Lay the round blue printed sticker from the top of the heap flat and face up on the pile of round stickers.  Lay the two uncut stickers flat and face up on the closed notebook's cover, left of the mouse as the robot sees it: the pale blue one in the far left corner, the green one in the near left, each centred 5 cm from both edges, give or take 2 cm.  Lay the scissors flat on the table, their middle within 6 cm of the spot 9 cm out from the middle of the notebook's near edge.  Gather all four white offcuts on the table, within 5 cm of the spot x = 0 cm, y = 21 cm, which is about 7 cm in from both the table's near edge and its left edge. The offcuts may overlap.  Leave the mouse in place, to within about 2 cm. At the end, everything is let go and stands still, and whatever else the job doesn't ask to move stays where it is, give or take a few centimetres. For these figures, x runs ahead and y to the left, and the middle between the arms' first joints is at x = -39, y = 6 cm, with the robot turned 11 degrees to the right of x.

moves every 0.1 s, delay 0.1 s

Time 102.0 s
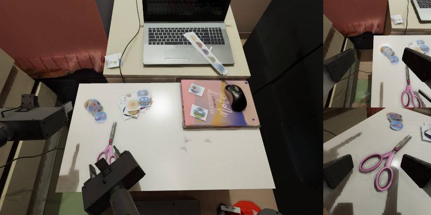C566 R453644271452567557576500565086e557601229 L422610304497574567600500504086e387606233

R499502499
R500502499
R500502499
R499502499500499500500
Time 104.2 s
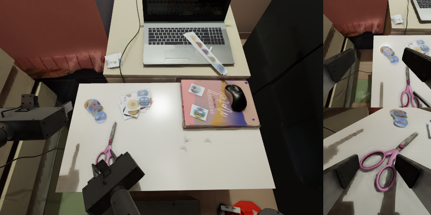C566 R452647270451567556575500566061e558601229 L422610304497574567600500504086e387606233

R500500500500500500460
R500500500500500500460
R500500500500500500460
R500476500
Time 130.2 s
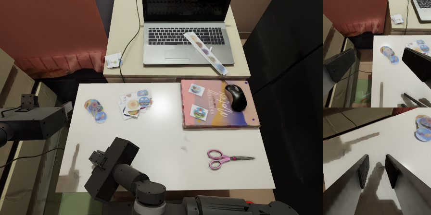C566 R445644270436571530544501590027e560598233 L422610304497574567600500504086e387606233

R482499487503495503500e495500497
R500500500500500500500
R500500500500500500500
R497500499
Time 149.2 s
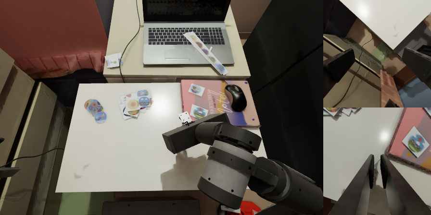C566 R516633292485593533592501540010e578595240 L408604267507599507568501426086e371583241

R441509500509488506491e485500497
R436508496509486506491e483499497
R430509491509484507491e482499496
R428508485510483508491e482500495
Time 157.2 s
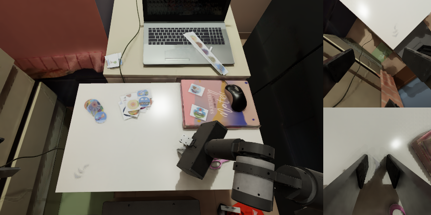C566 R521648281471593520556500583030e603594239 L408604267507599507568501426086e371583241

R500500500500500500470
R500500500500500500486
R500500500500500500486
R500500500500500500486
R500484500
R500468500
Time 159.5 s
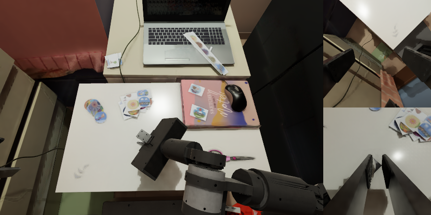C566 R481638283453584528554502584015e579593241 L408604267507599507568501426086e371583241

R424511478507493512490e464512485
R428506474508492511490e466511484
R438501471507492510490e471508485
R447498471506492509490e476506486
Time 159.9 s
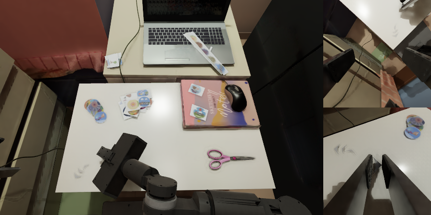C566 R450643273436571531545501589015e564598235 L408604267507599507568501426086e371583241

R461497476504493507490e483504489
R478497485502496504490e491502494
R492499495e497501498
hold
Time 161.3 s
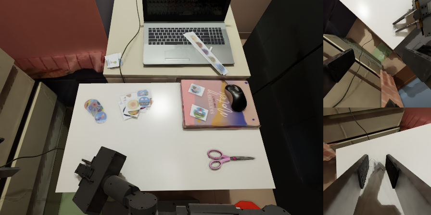C566 R436645265428563529537500593028e558599231 L408604267507599507568501426086e371583241

hold
hold
R500487500500500500540
R500473500500500500540
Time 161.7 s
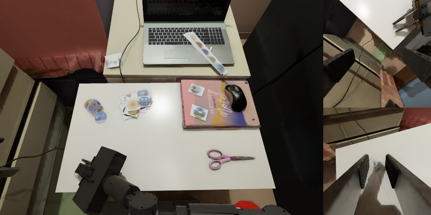C566 R436644265428563529537500593039e559599232 L408604267507599507568501426086e371583241

R513463492500500500536
R526459484500500500519
R532458485501500500505
R531458483
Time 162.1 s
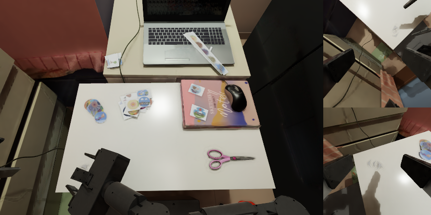C566 R442628260428563528537500593086e564595236 L408604267507599507568501426086e371583241

R531458484
R531458484e510501502
R518476491e502506497
R504495497
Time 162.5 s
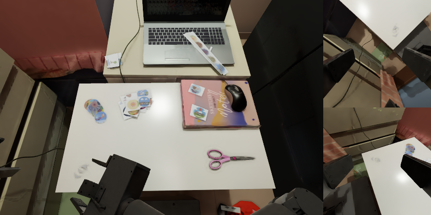C566 R455611253428563529537500593086e570593239 L408604267507599507568501426086e371583241

hold
hold
hold
hold
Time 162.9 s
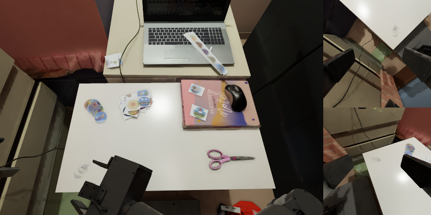C566 R455610253428563529537500593086e570594239 L408604267507599507568501426086e371583241

hold
hold
hold
hold
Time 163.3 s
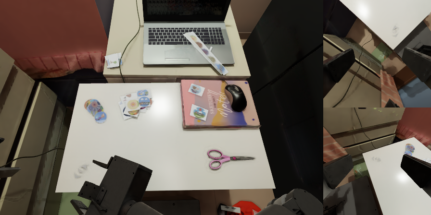C566 R455610253428563529537500593086e570594239 L408604267507599507568501426086e371583241

hold
hold
hold
hold
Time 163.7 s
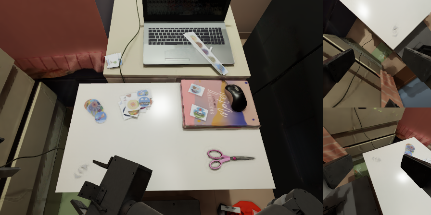C566 R455610253428563529537500593086e570594239 L408604267507599507568501426086e371583241

done
